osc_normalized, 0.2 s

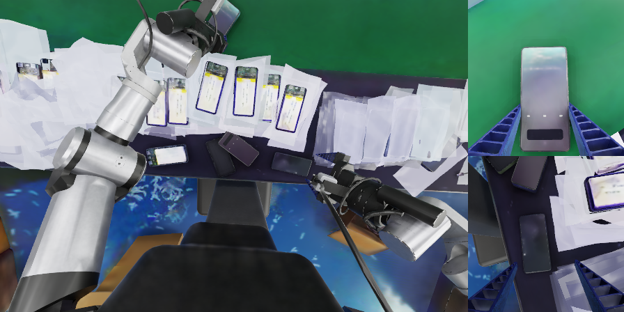R 139 -250 105, 11 46 -88, 97 -26 -1, 84. L 539 77 14, 46 -28 -84, -54 -84 -1, 65. Camera 311 2 716, -23 -1 -97, 6 -100 -1

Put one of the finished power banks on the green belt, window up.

[0.000, 0.000, 0.000, 0.000, 0.000, 0.000, -0.63, -0.001, -0.001, -0.014, 0.000, 0.000, 0.000, -0.01]
